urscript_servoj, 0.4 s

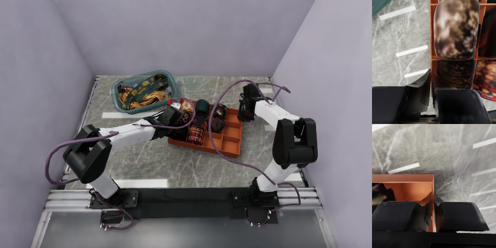R joints 3 100 65 -29 8 15, 381 -296 69, 44 -11 -89, -24 -97 0, 2. L joints -44 96 59 -19 -18 -24, 306 70 72, 58 -14 -80, -24 -97 -1, 2. Camera -119 10 858, 51 -2 -86, -1 -100 2
servoj([0.0489, 1.7406, 1.1412, -0.5120, 0.1319, 0.2619]) # right
rq_move(248) # right
servoj([-0.7602, 1.6790, 1.0234, -0.3283, -0.3099, -0.4121]) # left
rq_move(248) # left

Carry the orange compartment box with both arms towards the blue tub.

servoj([0.2125, 1.6101, 1.0428, -0.5484, 0.2114, 0.3992]) # right
rq_move(255) # right
servoj([-0.7515, 1.4108, 0.8028, -0.3530, -0.3340, -0.4210]) # left
rq_move(255) # left
